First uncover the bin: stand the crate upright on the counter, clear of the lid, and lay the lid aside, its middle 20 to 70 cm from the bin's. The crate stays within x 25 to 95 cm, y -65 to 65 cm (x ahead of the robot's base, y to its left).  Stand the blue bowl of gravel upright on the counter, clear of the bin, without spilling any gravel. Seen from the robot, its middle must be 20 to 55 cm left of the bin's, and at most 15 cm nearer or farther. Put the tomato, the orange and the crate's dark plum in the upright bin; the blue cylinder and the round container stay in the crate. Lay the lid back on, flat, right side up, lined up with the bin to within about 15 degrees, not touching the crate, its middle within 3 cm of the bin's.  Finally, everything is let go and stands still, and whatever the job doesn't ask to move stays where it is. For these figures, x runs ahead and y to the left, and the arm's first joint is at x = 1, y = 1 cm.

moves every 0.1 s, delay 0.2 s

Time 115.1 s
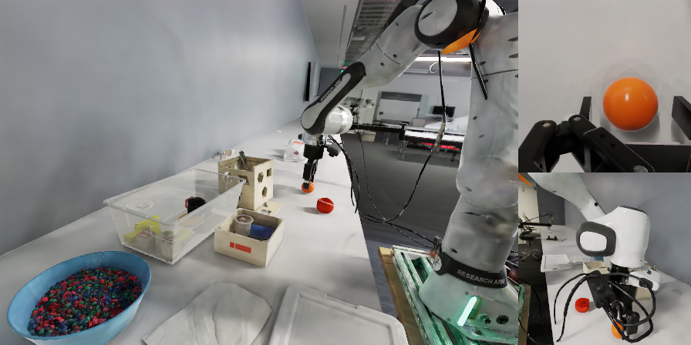C517 R553584492499600499460499408077e600453403

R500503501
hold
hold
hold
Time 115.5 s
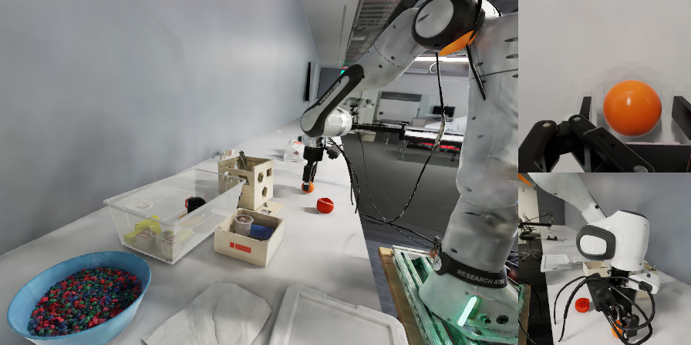C517 R553585492499600499460499408077e600454404

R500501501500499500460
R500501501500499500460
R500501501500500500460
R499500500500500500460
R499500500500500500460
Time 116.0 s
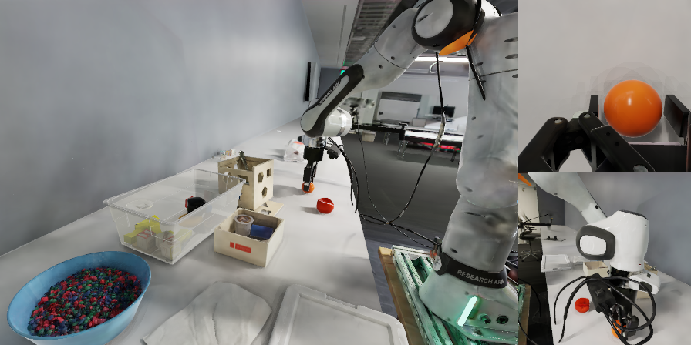C517 R553586492499600499461499408060e600454404

R499500500500500500460
R500500500500500500460
R500500500500500500460
hold
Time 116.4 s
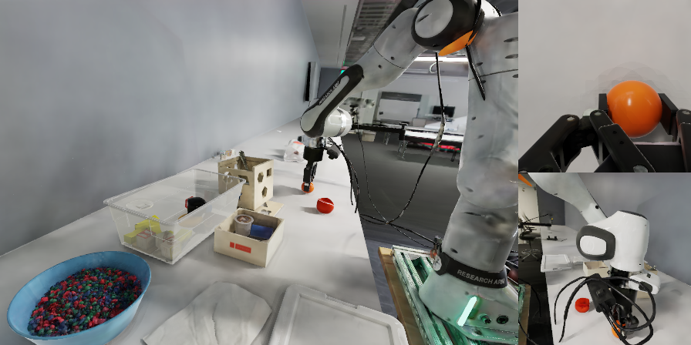C517 R553586492499600499461499408049e599454404

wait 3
R500488500
R500476500
R495454496
R493435490
R486423480
R481419473
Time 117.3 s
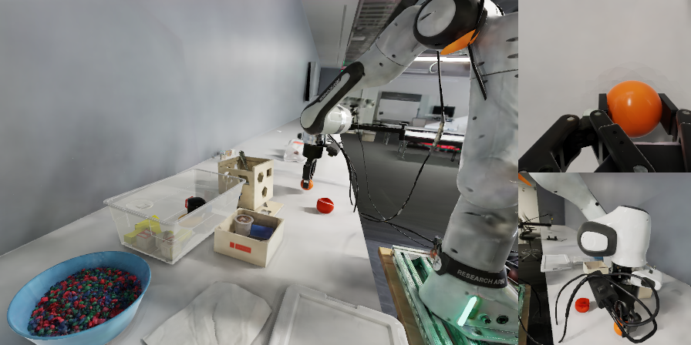C517 R551581493498600500461500408049e601453402

R475426464500501499490
R470434459
R471449459500502497490
R474460463500502497490
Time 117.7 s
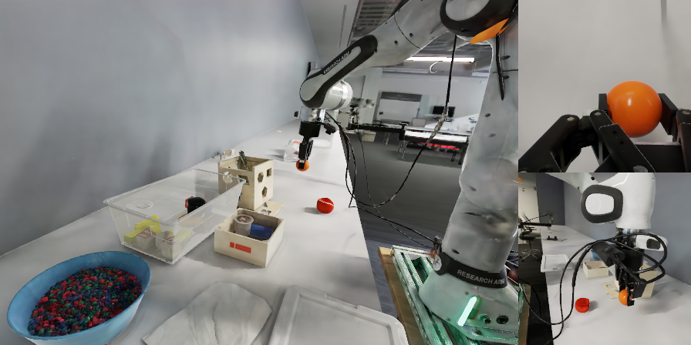C517 R542560487495600500463498407049e606449393

R476468467500503496490
R487478477500503496490
R486480478500503496490
R484481476501502496490
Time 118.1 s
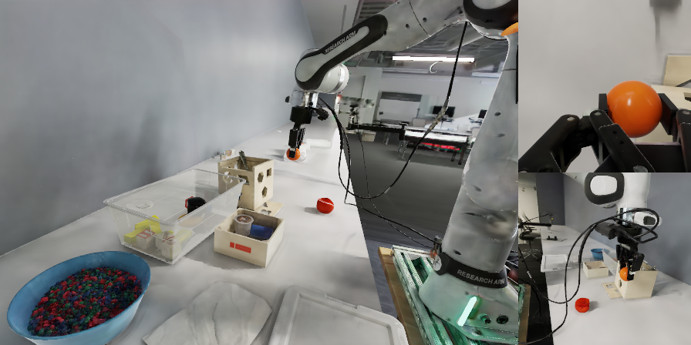C517 R531549476493600500463497407049e609447387

R479479471501502496490
R485481476501502496490
R484482475501502496490
R482483474501503496490
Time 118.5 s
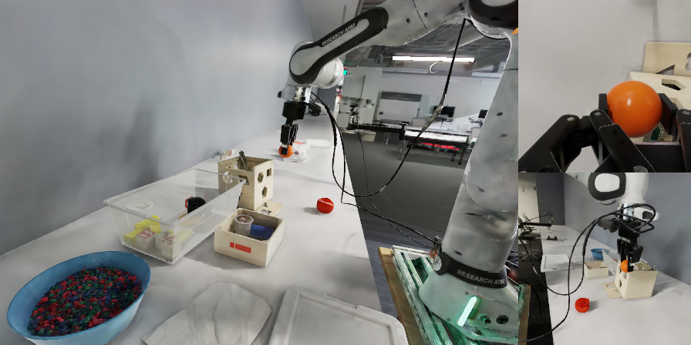C517 R522545469493600500463497407049e608447386

R478483471501503496490
R484485477501503496490
R483487476501502496490
R481490476501502496490
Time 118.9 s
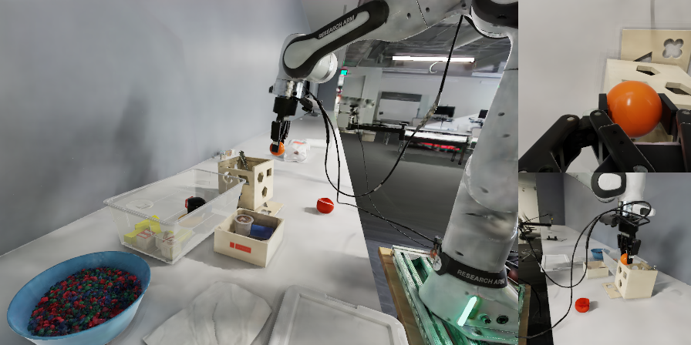C517 R514542461492600500463497407049e607447385

R476491473501503496490
R481493479501503496490
R479495479501503496490
R477497479501503495490
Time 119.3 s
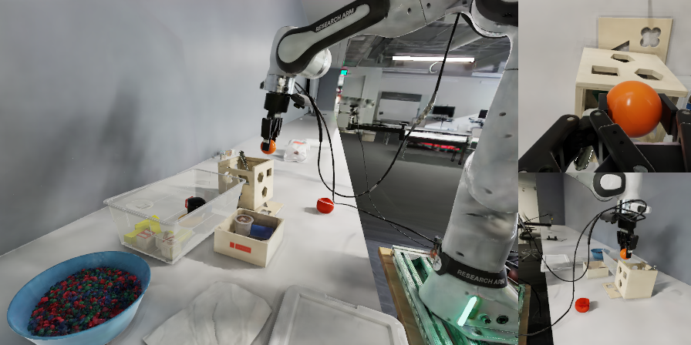C517 R506540453491600500463497407049e606447384

R472497476501502495490
R478498481502502495490
R477499481502502496490
R476501480502503496490
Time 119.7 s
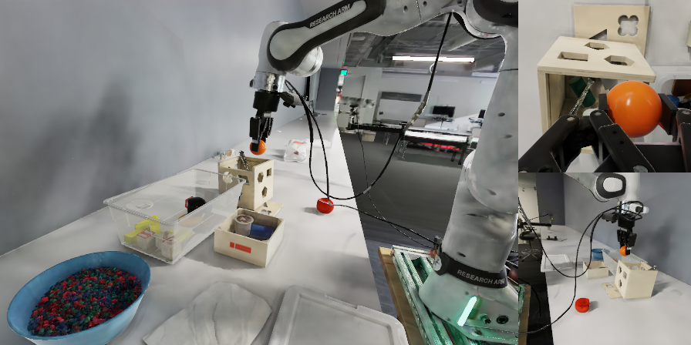C517 R497540445491600500463496407049e603448384

R472501477502503496490
R477500483502503496490
R475502482502503497490
R473504482502503497490
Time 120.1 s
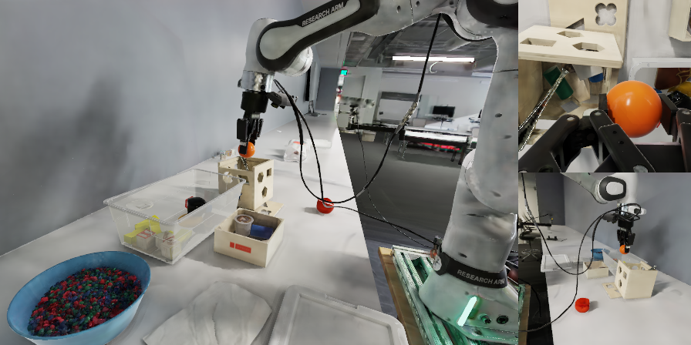C517 R489541438491600500463496407049e599449384

R469506478502502497490
R475504484502502497490
R473506483503502498490
R471507483503503498490
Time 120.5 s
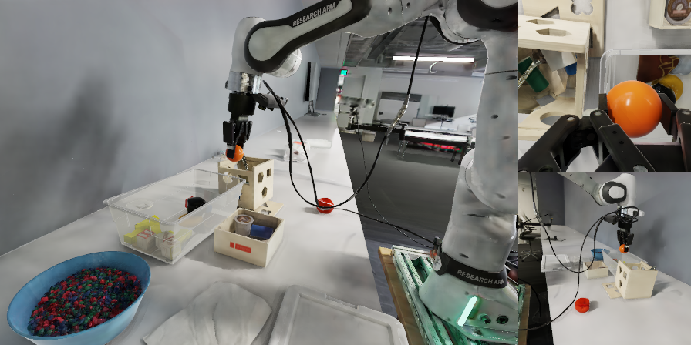C517 R480543430492600499463496407049e594451385

R467509480503503499490
R472507485503503499490
R471510485503503499490
R469512484503503499490
